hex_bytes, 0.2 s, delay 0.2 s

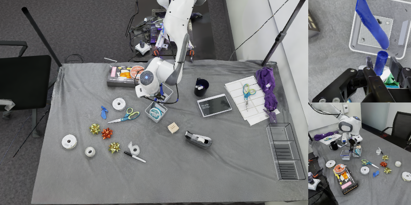R 22 1285 691, 15 96 22, 84 -1 -54, 34. Camera 1392, 0 89 45, 100 0 0

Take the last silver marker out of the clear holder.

8037FC7FC80D807808FEC
